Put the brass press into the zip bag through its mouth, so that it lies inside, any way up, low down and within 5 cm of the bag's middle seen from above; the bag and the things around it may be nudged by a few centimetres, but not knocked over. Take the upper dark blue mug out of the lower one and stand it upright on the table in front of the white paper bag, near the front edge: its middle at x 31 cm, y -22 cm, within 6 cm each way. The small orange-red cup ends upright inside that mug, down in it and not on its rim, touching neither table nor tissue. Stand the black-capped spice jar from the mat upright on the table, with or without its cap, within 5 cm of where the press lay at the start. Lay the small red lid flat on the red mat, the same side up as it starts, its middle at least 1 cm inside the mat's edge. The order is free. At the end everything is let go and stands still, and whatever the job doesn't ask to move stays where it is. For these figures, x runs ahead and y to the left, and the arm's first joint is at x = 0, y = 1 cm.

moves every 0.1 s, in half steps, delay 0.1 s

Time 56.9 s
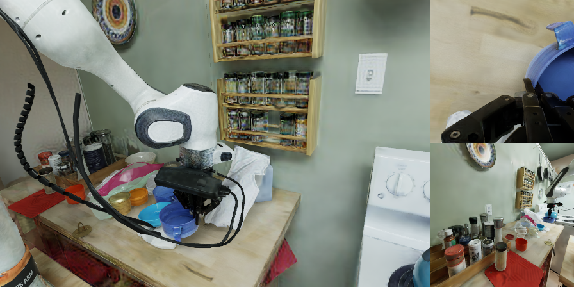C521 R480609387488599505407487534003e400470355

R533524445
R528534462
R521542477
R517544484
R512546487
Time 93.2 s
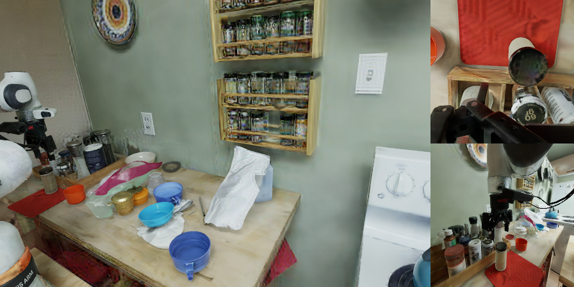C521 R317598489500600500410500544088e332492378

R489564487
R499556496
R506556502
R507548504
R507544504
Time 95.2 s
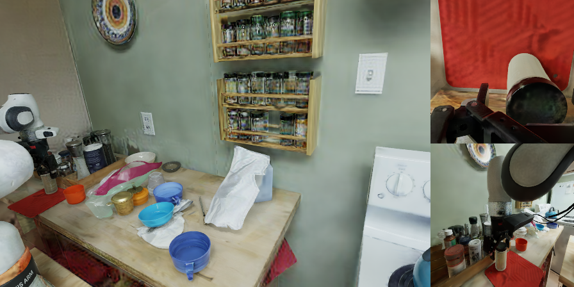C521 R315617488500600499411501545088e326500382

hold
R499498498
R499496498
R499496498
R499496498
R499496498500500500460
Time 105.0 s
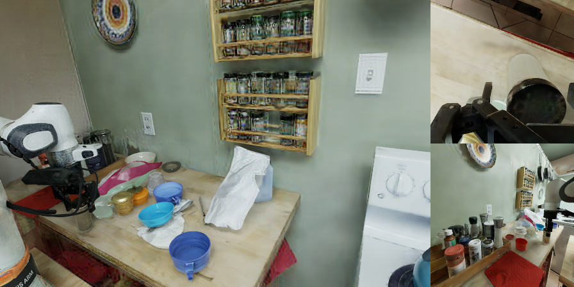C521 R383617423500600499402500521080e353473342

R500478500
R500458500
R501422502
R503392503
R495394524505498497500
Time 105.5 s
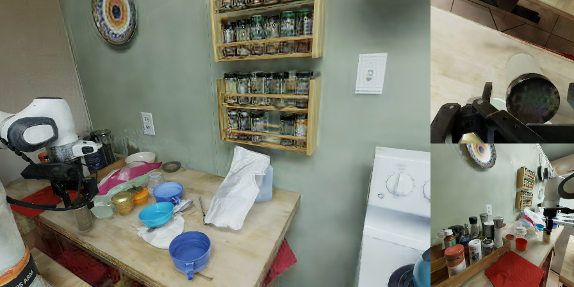C521 R383611423498600497402499522080e349475337

R488406542507496496500
R480438563507494498500
R474466576504492501500
R471486585501492504500
R471500594498492506500
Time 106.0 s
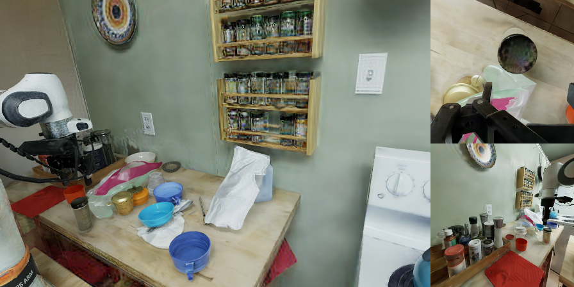C521 R381598431502600500402502519080e345479331

R472506602498492506506
R472510611500492508506
R474512613500492508506
R475514616502492509500
R477516616501492511500
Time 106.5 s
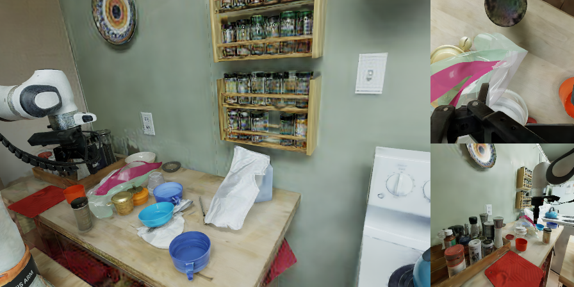C521 R379597447504600498401504514087e351474346

R479516617503492511500
R481518617502492513500
R481518617504494514500
R481518617506494516500
R476518620507494521500
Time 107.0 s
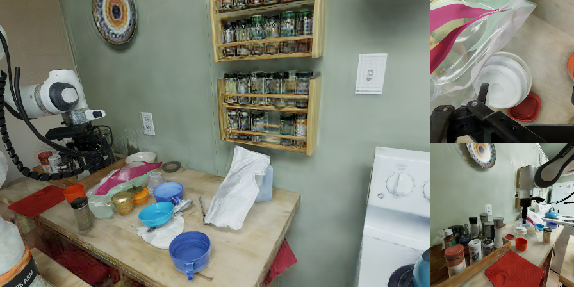C521 R382599464509600497401509509087e369471365

R470528616505494524500
R469540608501494525500
R464542573498494522500
R462552553495494517500
R464554539495496511500
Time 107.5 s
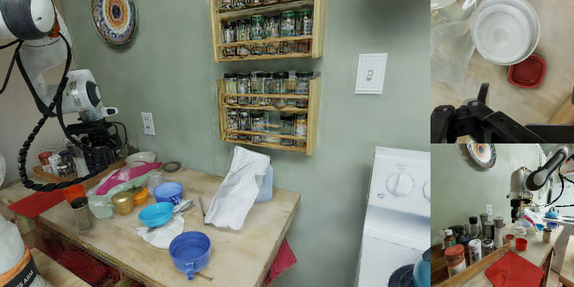C521 R384601482504600501400504506087e399476379

R468552532496496507500
R469548528496496507500
R470538518496496507500
R471536513496496505500
R472536509498496506500
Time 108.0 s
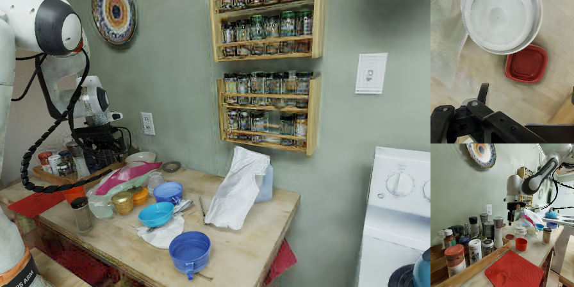C521 R384606487502600500400501506087e406482386

R471538506499496504500
R471538506499496504500
R471538508498496506500
R468538510498496506500
R468534510500496506500
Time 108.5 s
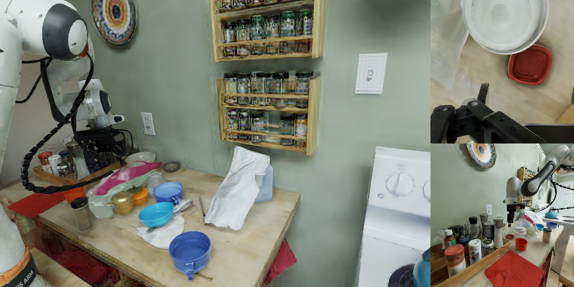C521 R385610488502600500400502506087e408483389

R467530507500496506500
R467526505500496506500
R467522505501496504500
R467522505501496504500
R465520505501496504500
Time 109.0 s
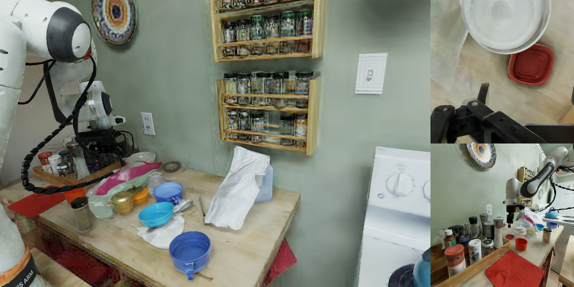C521 R385611488502600499400502506087e409485390

R470518504
R480512503
R493506502
hold
hold
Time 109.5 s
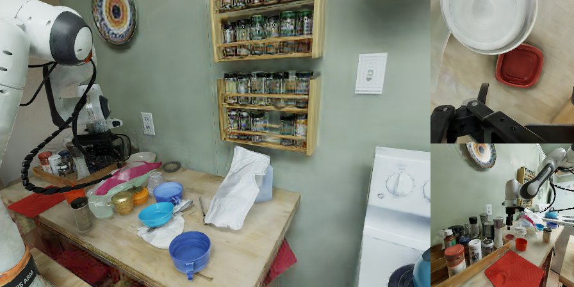C521 R381614489500600500400500504087e408486392

hold
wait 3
R499514498
R501530496500502500500
R501554496500506500500
R501570496500506500500
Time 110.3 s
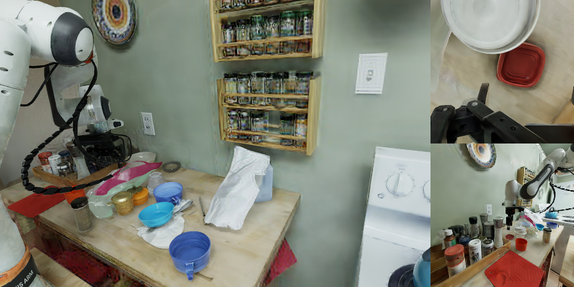C521 R381615489500600500400500505087e409487393

R497560495
R495556494
R497548497
R498544499
R498532499
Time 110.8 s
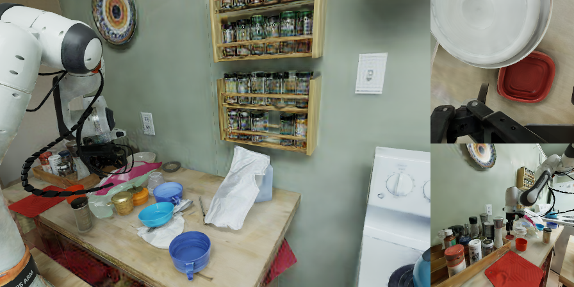C521 R381626488499600499400499507087e411491397

R498528501
R499524504
R499524504
R499520504
R499520504
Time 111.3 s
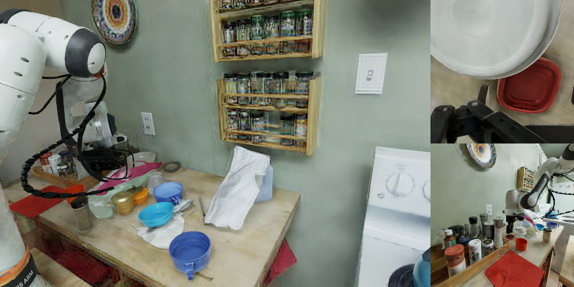C521 R381630488499600499400499507087e411493399

R499520504
R499522504
R499518504
R498512506
R498508506
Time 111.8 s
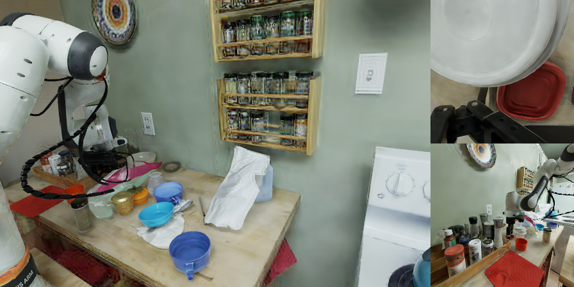C521 R381633488499600499400499507087e411494401

R500506506
R501504504
R499504504
R499504502
hold
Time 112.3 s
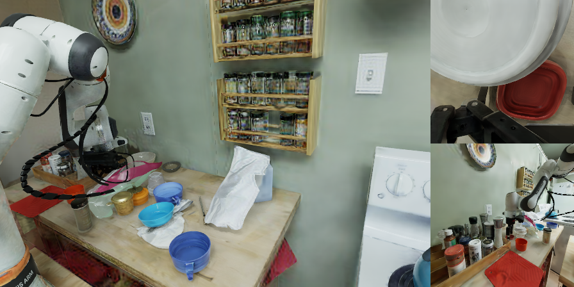C521 R381633488499600500400500507087e411495401

hold
hold
hold
hold
R500500500500502500460
R500500500500502500460
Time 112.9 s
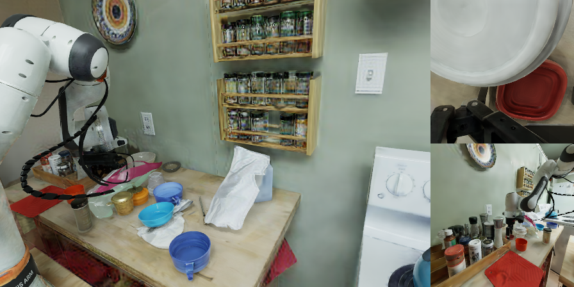C521 R381634489500600500400500507086e411495402

R500500500500500500460
R500500500500500500460
R499500498500500500460
R499500498500500500460
R501500498500500500460
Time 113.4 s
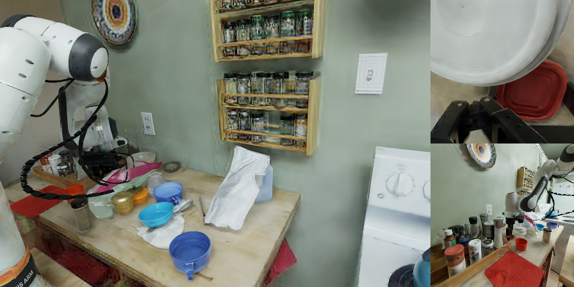C521 R381634489500600500400500508071e411495402

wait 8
R498486501
R497472503
R489458516
R482446526
R483426524
R487410517
R493390504
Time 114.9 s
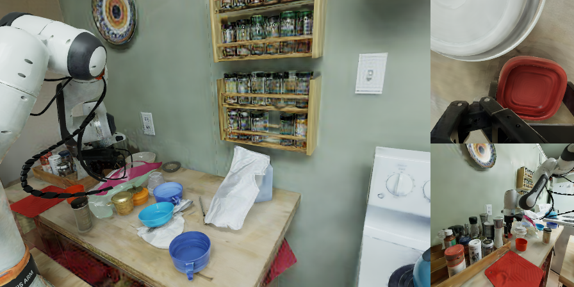C521 R378627493499600502400499509071e409493400

R499376496494498498490
R492388471494496498490
R481406449494492498490
R466440424494490498490
R457466404494490498490
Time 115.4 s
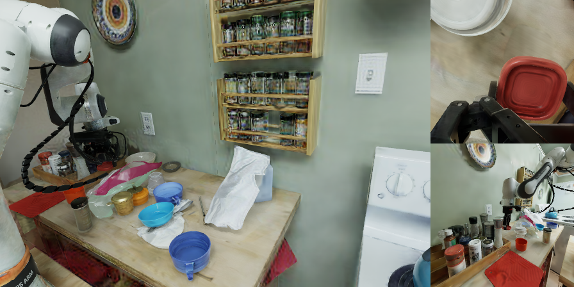C521 R375611494499600502400499508071e405486394

R453482395494490498490
R455488397496490499490
R456488402499490498490
R457488404499490498490
R455490410499490496490
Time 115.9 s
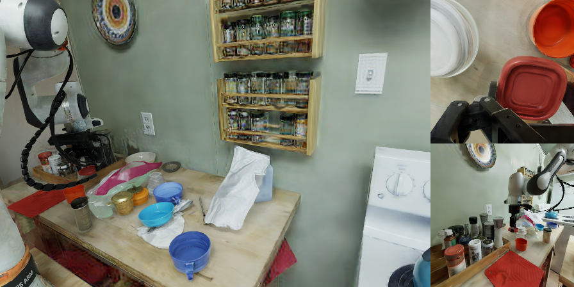C521 R363609479497600500400497503071e398479386

R452492415500488494490
R446494428502488494490
R439498439502490494490
R434502456501492496490
R425506470
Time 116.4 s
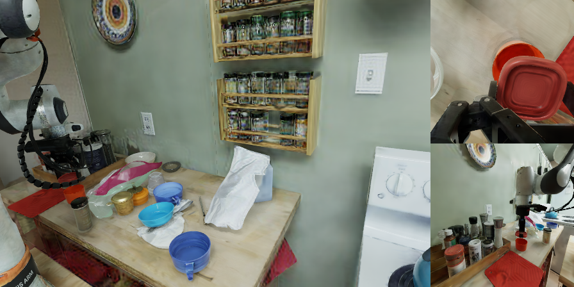C521 R350609467498600499400498496071e389475380

R418510487
R416514503
R413518519
R410520530
R408522536
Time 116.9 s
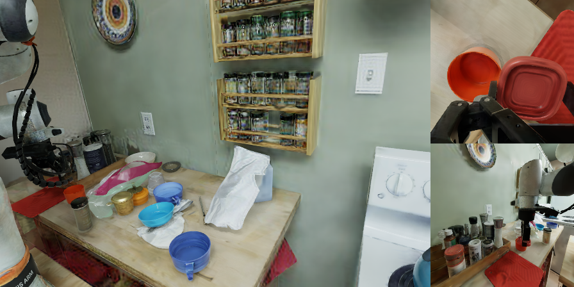C521 R333612465500600502400500495071e386477385

R410524537495502503490
R417534534494502500490
R426544533494502498490
R447558526494500498490
R467562520494500498490
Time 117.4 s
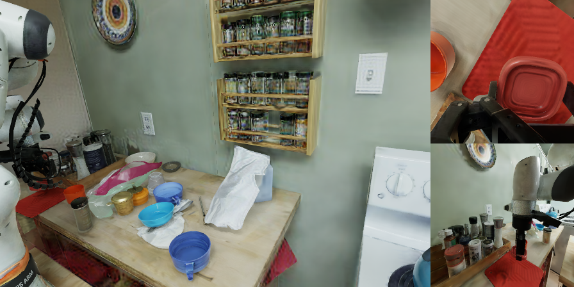C521 R318618470499600502400499495071e385484397

R483558514494502498490
R492548512
R492538512
R492530512
R493524510
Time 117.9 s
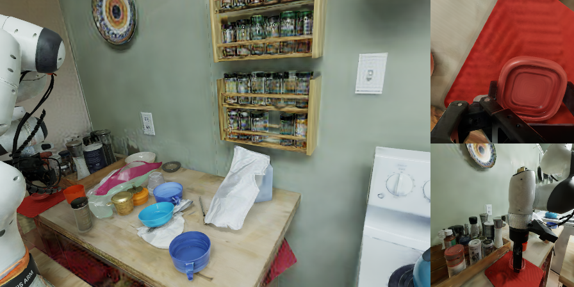C521 R317627470500600500400500496071e384490404

R493520510
R493518508
R493518508
R493518508
R493514508
